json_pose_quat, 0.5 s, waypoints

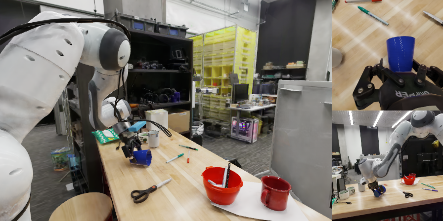R 568 162 26, 16 -42 -89, -95 -32 -2, 87. Camera -54 -407 446, 82 53 -20, 54 -84 -1
{"arm": {"position": [0.568, 0.162, 0.026], "rotation": [0.129, 0.790, -0.567, 0.195], "gripper": 0.087}}

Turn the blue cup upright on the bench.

{"arm": {"position": [0.560, 0.142, 0.050], "rotation": [0.009, 0.818, -0.575, 0.015], "gripper": 0.088}}
